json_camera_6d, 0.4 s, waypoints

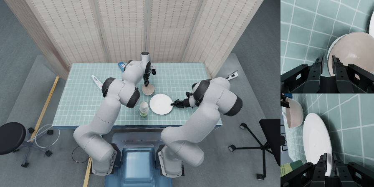R 289 101 1288, -81 17 56, 56 50 66, 11. L 54 -88 1370, 5 68 73, 27 70 -66, 18. Camera 1188, 0 -51 -86
{"right": {"position": [0.289, 0.101, 1.288], "rotation": [0.162, -0.851, 0.500, 0.561, 0.496, 0.663], "gripper": 0.011}, "left": {"position": [0.054, -0.088, 1.370], "rotation": [0.961, -0.234, 0.149, 0.272, 0.695, -0.665], "gripper": 0.018}}

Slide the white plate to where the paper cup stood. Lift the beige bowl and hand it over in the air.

{"right": {"position": [0.288, 0.101, 1.287], "rotation": [0.163, -0.850, 0.501, 0.562, 0.497, 0.661], "gripper": 0.000}, "left": {"position": [0.055, -0.088, 1.370], "rotation": [0.962, -0.233, 0.143, 0.268, 0.698, -0.664], "gripper": 0.000}}
